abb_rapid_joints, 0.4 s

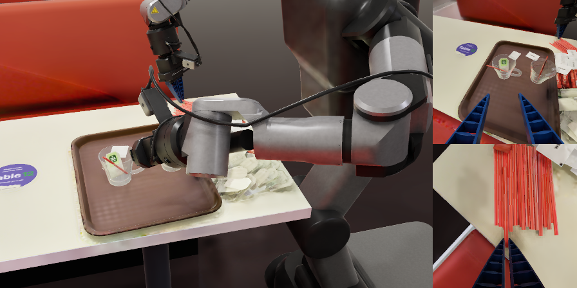R joints -46 -84 60 -83 74 -75 -39, 290 -394 13, -22 22 -95, 71 71 0, 5. L joints -49 71 -46 -93 -51 -44 -26, 458 126 169, 30 -79 -53, -93 -36 1, 47. Camera 545 1001 739, -22 -82 -53, -97 26 0
T_ROB_R: MoveAbsJ [-46.3,-84.3,60.3,-82.6,74.1,-74.6,-38.7], vmax, fine, tool0;
T_ROB_R: g_MoveTo 5.2;
T_ROB_L: MoveAbsJ [-48.9,71.4,-45.9,-93.2,-50.8,-43.8,-26.2], vmax, fine, tool0;
T_ROB_L: g_MoveTo 46.5;

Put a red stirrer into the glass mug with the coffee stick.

T_ROB_R: MoveAbsJ [-51.2,-83.9,62.2,-76.6,71.8,-78.5,-42.5], vmax, fine, tool0;
T_ROB_R: g_MoveTo 0.0;
T_ROB_L: g_MoveTo 47.2;
